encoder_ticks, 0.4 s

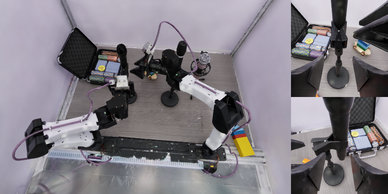R joints 41 102 80 15 -33 -2, 340 119 281, 26 96 -9, 96 -26 -4, 52. L joints -61 52 31 21 -67 0, 259 164 258, 99 11 -1, 11 -99 2, 59. Camera -165 33 912, 47 2 -88, 7 -100 1
2511,3206,2963,2218,1670,2029,52,1358,2643,2406,2292,1287,2043,59

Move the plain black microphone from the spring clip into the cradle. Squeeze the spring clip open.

2511,3205,2990,2243,1675,2027,52,1358,2643,2406,2292,1287,2043,60
